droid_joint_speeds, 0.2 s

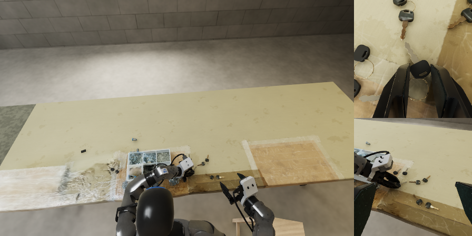R joints 38 -61 -109 -22 89 73 43, 164 -277 232, 88 37 -29, 37 -93 -5, 82. L joints -86 16 -60 16 -69 52 3, 308 -145 18, 26 -71 -66, -94 -35 0, 21. Camera -114 -61 963, 65 -2 -76, -7 -100 -3

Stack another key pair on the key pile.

[0.00, 0.00, 0.00, 0.00, 0.00, 0.00, 0.00, 0.00, 0.27, -0.28, 0.46, -0.06, -0.31, 0.28, 1.23, 1.00]
